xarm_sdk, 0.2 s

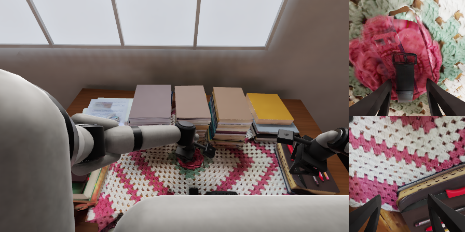R 342 -338 151, 9 15 -98, 87 -50 0, 57. L 446 8 23, -1 0 -100, -94 34 1, 43. Base. Camera 61 61 672, 69 0 -72, 0 -100 0
right.set_servo_cartesian([341.7, -338.4, 151.1, -180.0, -10.0, 60.3])
right.set_gripper_position(537)
left.set_servo_cartesian([445.6, 8.2, 22.8, 179.4, 0.0, -109.7])
left.set_gripper_position(403)
base.move(0.0, 0.0, 0.0)

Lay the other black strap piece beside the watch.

right.set_servo_cartesian([341.5, -338.3, 151.0, -180.0, -9.9, 60.3])
right.set_gripper_position(553)
left.set_servo_cartesian([448.1, 6.9, 20.4, 179.9, 0.2, -109.7])
left.set_gripper_position(0)
